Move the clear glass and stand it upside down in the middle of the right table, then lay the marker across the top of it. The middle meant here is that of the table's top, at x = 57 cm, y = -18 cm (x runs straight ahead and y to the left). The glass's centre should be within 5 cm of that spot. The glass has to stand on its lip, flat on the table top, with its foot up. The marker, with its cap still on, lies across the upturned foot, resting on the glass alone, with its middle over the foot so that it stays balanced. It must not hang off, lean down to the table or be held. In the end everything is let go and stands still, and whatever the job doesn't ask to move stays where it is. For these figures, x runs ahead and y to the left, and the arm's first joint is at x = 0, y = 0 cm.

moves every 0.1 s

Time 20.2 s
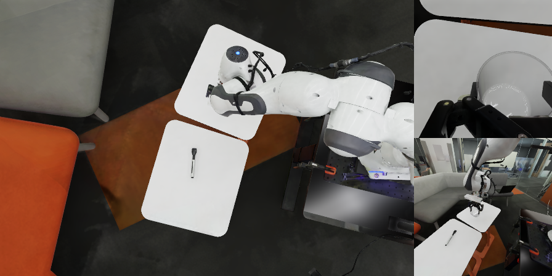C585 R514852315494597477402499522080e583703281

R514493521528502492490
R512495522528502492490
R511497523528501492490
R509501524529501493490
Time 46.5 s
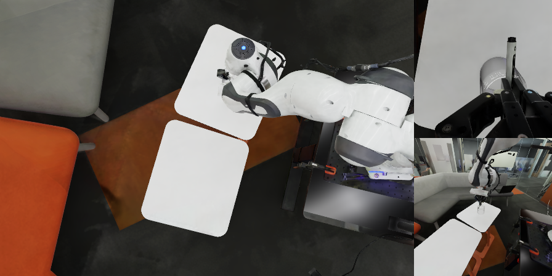C585 R523839335500600499400500508009e587695277

R499518516501497500491
R496515515501497500491
R494513515
R493512515501497501491
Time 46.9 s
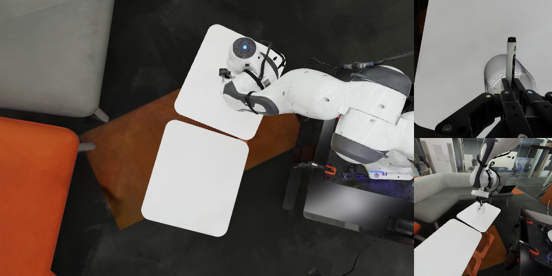C585 R525842337501600499400501508009e586697278

R493512515501497501491
R494512515
R493510514
R492508512
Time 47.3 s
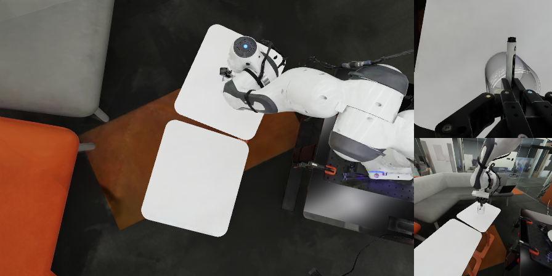C585 R526844338501600499400501508009e585698280

R491506510
R491505509
R491504509
R493504509
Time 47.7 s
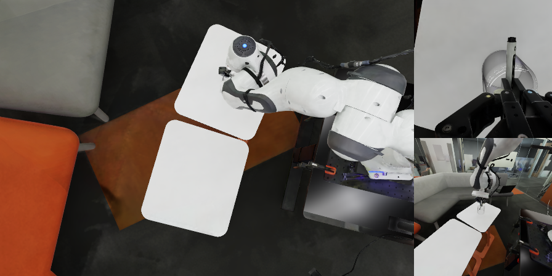C585 R524845339500600500400500507009e585699280

R496504507
R498503504
hold
hold
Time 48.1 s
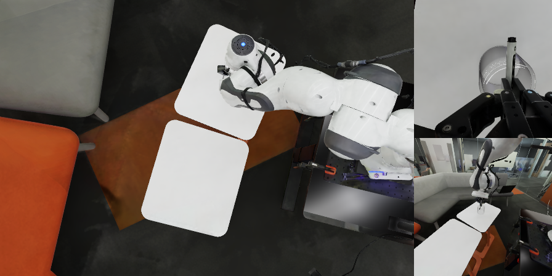C585 R524846341500600500400500505009e584701281

R500498498
R501498498
R501498498
R501499498
R501499498
R501498498
R501498498
R501498498
R501498498499500500526
R501498498499500500526
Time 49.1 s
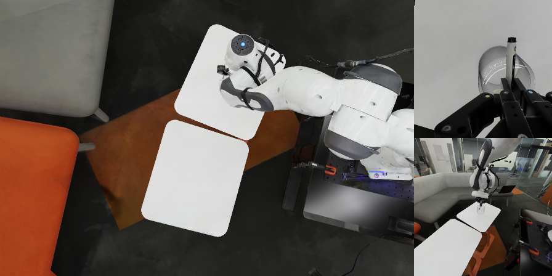C585 R523846341500600500400500505016e584701281

R501497498499500500524
R501497498500500500515
R501489499500500500532
R501480499500500500527
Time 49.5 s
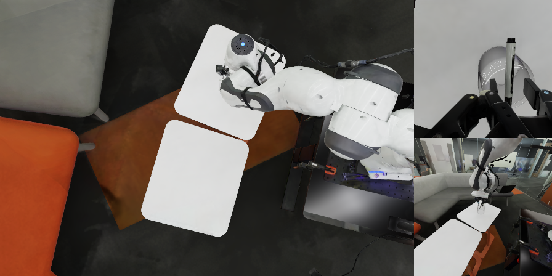C585 R523845341500600500400500505044e584700280

R502462499500500500540
R504446500500500499539
R507433499501500499530
R509426498501500498520
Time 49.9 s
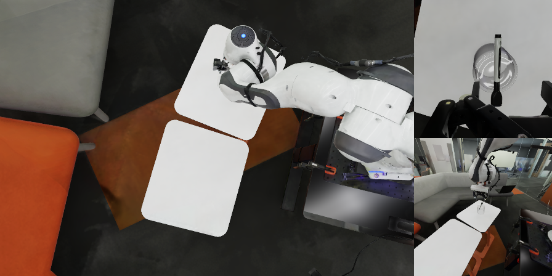C585 R521831342498600499400498504083e589693279

R511446496501501498511
R512468496501502498500
R513489497502502497500
R513501500503502496500
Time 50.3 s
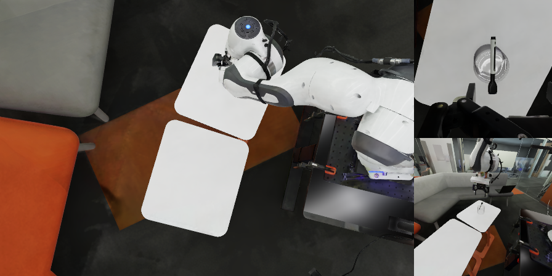C585 R521819340497600497400497504089e595686277

R511504502503502496500
R509503503503501496500
R506501503503501498500
R503501503
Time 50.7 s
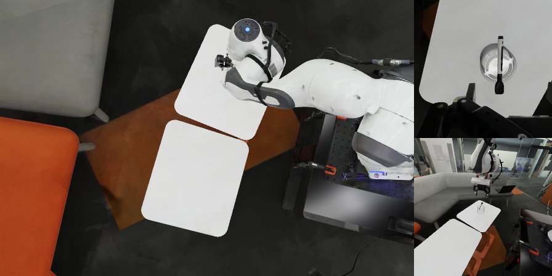C585 R524820340500600499400500505089e595686276

R501500502
R499500502
R498500502
R498500502
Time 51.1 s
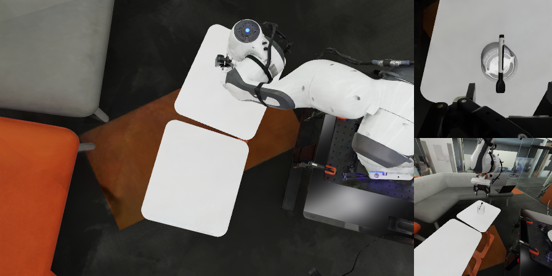C585 R524820341500600500400500506089e595686276

hold
hold
hold
hold
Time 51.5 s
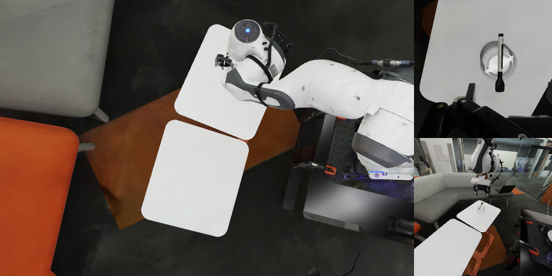C585 R524820341500600500400500506089e595686276

hold
hold
hold
hold
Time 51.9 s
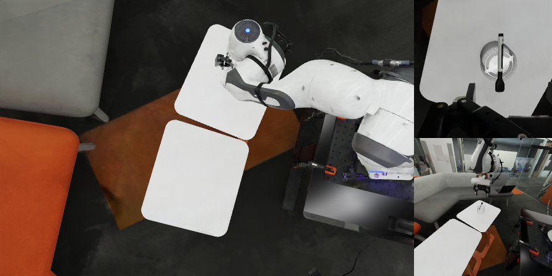C585 R524820341500600500400500506089e595686276

hold
hold
hold
hold
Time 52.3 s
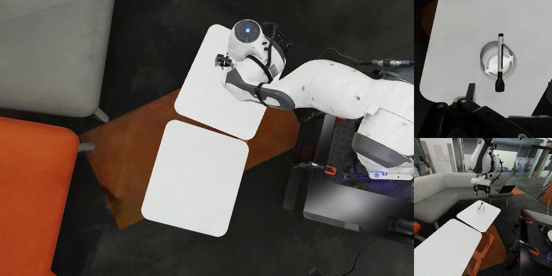C585 R524820341500600500400500506089e595686276

hold
hold
hold
hold
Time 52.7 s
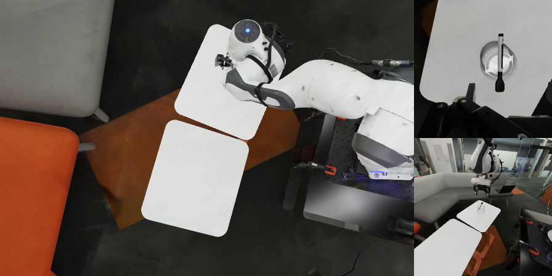C585 R524820341500600500400500506089e595686276

done
